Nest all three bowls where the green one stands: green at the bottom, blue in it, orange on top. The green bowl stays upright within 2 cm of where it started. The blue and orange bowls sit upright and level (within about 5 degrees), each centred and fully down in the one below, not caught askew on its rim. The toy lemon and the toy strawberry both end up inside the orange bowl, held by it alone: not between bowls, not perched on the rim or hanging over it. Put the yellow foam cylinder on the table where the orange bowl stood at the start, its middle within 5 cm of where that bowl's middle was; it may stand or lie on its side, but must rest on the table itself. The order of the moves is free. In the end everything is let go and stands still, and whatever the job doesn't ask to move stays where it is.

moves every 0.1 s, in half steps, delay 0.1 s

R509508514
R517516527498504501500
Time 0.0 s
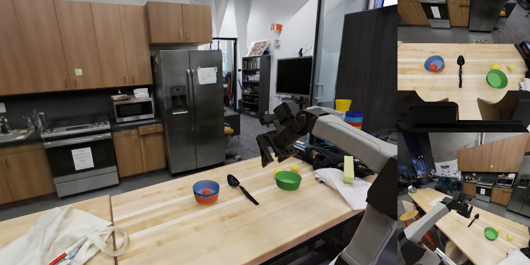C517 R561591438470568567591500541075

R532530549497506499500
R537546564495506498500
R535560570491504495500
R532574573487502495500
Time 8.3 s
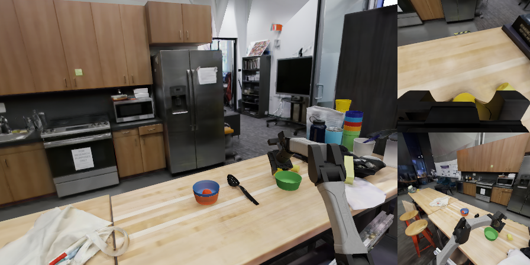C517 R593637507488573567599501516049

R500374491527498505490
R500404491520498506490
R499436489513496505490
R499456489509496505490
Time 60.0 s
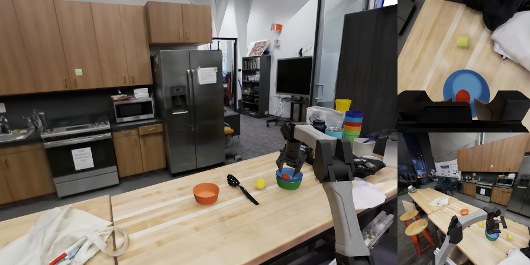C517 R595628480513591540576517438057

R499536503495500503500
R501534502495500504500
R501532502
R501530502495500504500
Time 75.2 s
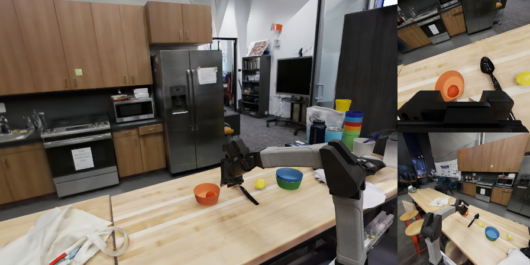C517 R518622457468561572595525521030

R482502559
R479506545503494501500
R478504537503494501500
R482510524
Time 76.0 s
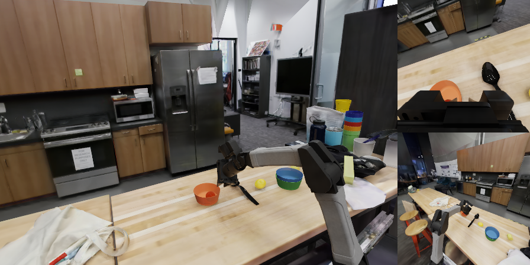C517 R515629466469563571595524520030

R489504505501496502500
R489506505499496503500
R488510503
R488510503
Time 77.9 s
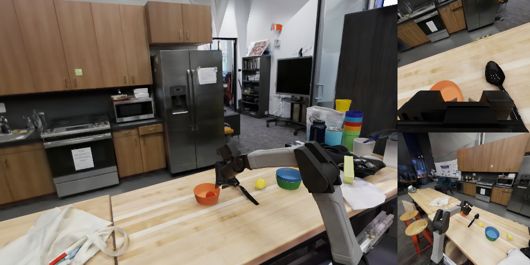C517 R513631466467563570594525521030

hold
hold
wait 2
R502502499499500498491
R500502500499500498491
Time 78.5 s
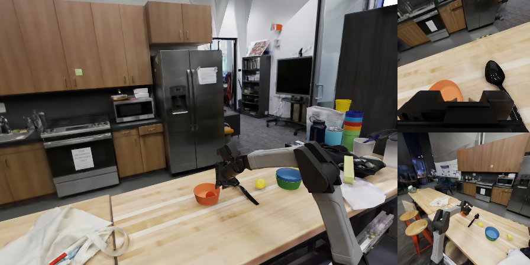C517 R513632466467564570594525521024

R500502500499500498488
R500502500499500498494
R500498500500500500492
hold
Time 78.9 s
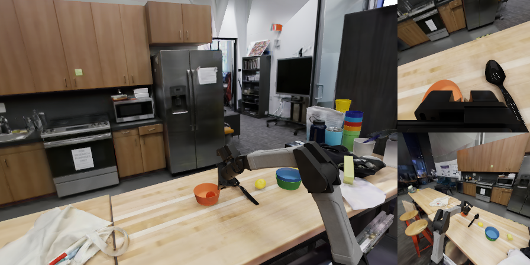C517 R513632466467564570594525521008

R500498500500500500492
hold
hold
hold
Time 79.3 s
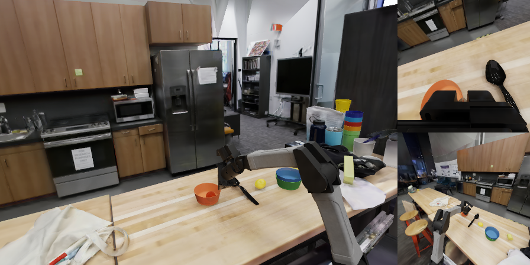C517 R513632466467564569594525522001

hold
R502486499
R503474501
R503450501
R501426502
R498398501
R499386498
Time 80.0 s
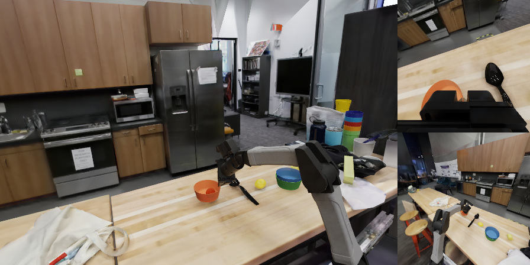C517 R512624467467563570594525522001

R504402494
R509428491496500495500
R514474487490500493500
R513506485489500490500
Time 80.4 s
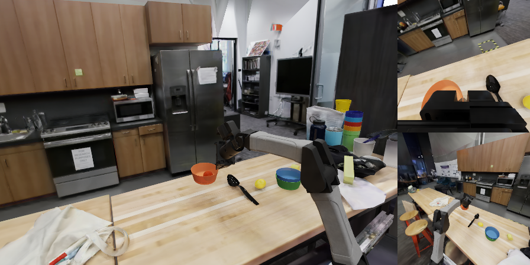C517 R511606468465560572593527523001

R511518486489500492500
R507512490493500494500
R505498496
R501490497
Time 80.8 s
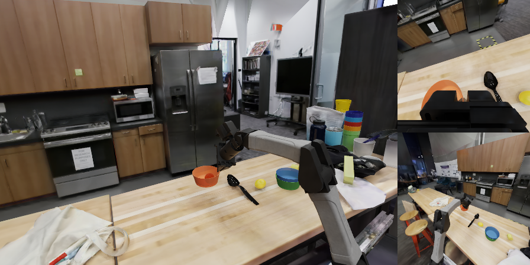C517 R513610467468565569595524521001

R500488500
R500488500
R500490500
R500494500
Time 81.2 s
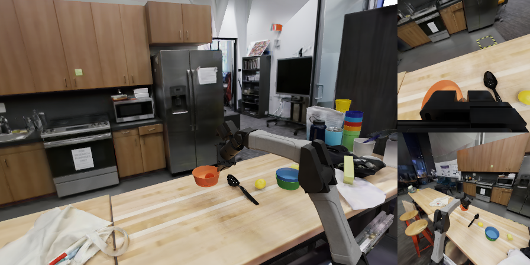C517 R513610466468565569595524521001

R500494500
R500494500
R500496500
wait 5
R518498500500502500499
R535498504500506500500
R564498505500510500500
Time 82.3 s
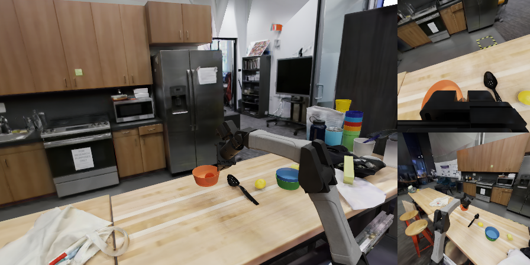C517 R513610467468565569595524521001

R588496509500512500500
R591484510504512503500
R588472514509512505499
R583472512511510504499
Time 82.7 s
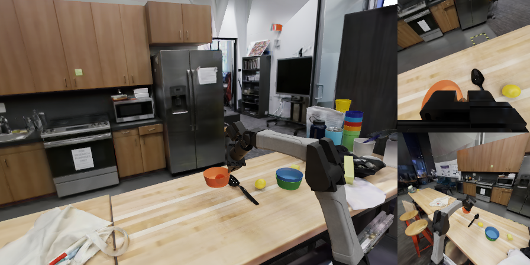C517 R529612468476568569597522511001

R581476513511510504499
R559478512509506505500
R561480513509506505500
R566482513509506505499
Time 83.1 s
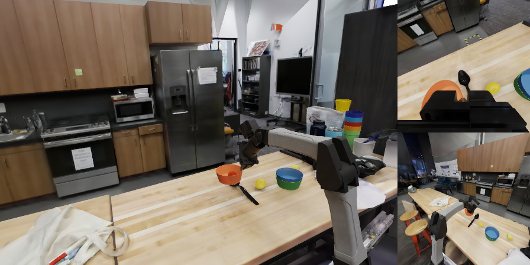C517 R541611470481568571597522505001

R579484509509508505500
R564482510509508505499
R563480512511508504499
R564480514511506504499
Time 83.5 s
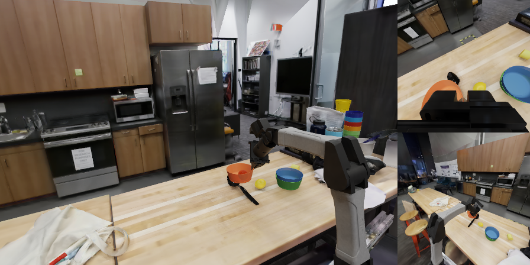C517 R554611471486568572598522498001

R577484513510508502500
R565484511508506503499
R568484512510506502499
R567484511510506502500
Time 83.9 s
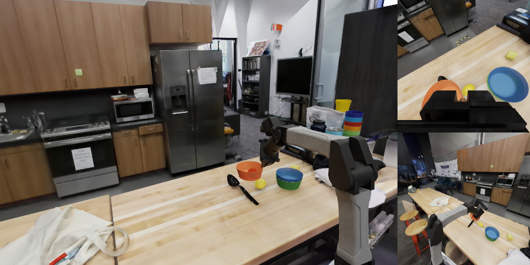C517 R566610473491568573597522492001

R575486509510508502499
R562484509510506502500
R565484511510506502500
R565486511510506502500
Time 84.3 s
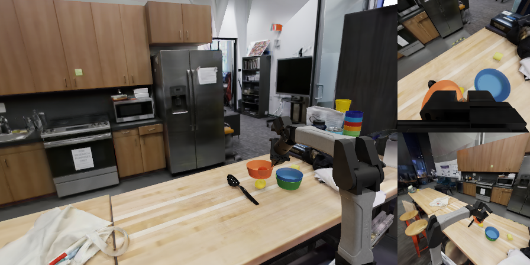C517 R577610474495568573597522486001

R577486513509506500500
R564486510509506500500
R564486510509506500499
R565486511509506500500
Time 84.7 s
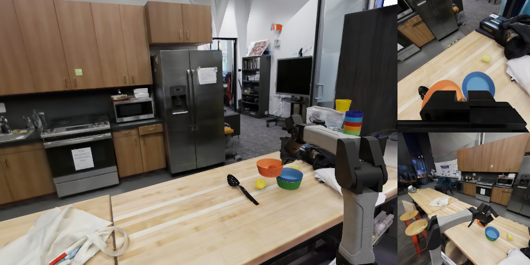C517 R590610476500568573595522480001

R575486514509506500499
R563486512509506500499
R565488516510506498500
R565488520510506498499
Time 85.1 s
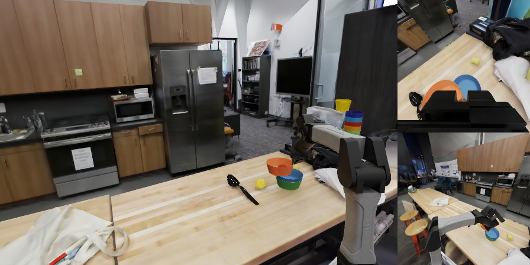C517 R602610476505568573594522474001

R557490522508504498500
R556498525509504500499
R551510525508504498499
R531530523506500499499
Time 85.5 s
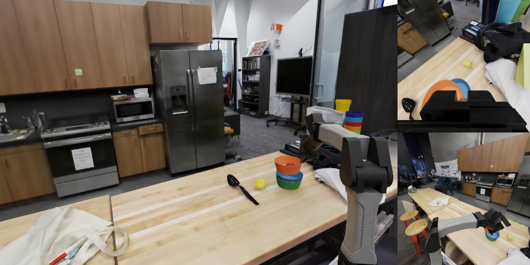C517 R611609476508566574593522470001

R515544522
R502558519
R500560513
R501550515
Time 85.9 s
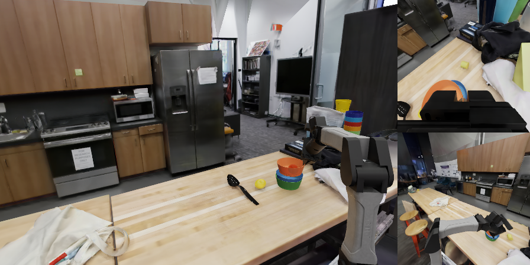C517 R612615477508566574593522470001

R501540517
R501534517506498499499
R501538513
R502544508
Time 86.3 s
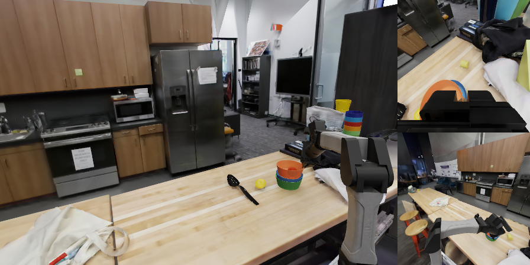C517 R612617479508565576593523471001

R501544506
R501534506
R501526506
R501522506
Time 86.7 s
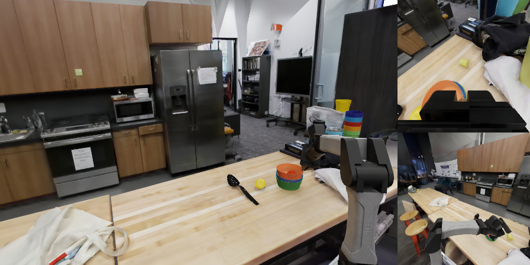C517 R612620478508565576593523471001

R501522506
R501520506
R501520506
R502518504
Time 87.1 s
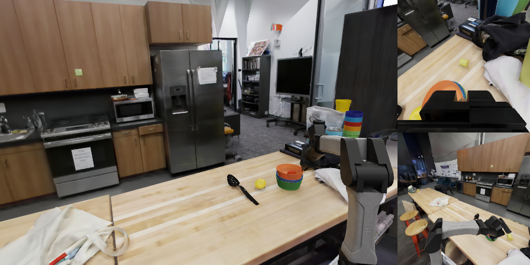C517 R612621478508565576593523471001

R502514504
R502510504500498500514
R502506504500498500506
R501502502500500500509
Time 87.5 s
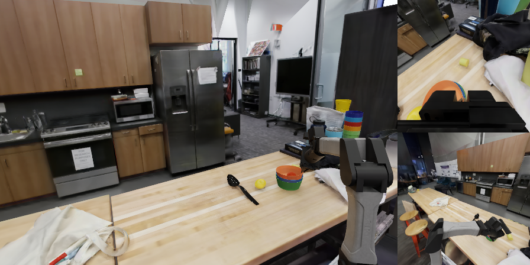C517 R612623479507564576593523472012

hold
R501504497497500499516
R501504497497500499507
R505492496497500499505
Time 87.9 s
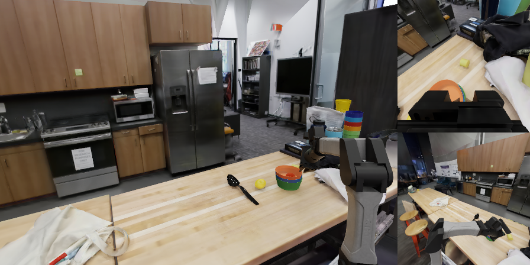C517 R612623480507564577593523472022

R506476495
R510456493
R512434492
R499434478496496497500
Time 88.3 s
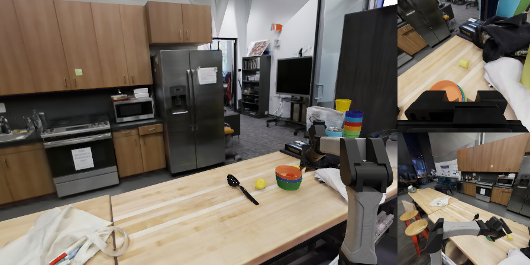C517 R614619480508563577593522472020

R485446463493492494500
R469472444489488490540
R465474435490486489540
R461462436494486487526
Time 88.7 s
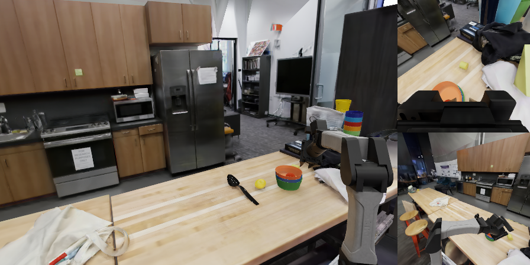C517 R613616477507565576595519475055

R463464440497488488504
R469472448498490490500
R479484455494494492500
R483488459494496492500
